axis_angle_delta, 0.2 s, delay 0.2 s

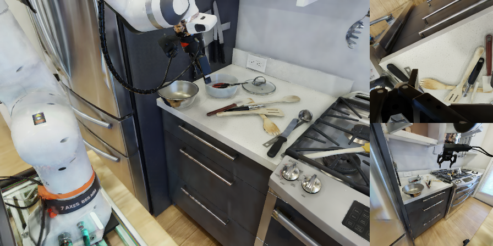R 507 58 255, 23 -18 -96, 43 90 -6, 87. Camera -46 -506 630, 52 63 -58, 76 -65 -2

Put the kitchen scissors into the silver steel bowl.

position: 13.3 5.9 -5.2; rotation: 0.34 -0.34 -0.88 20.9; gripper: 8.3
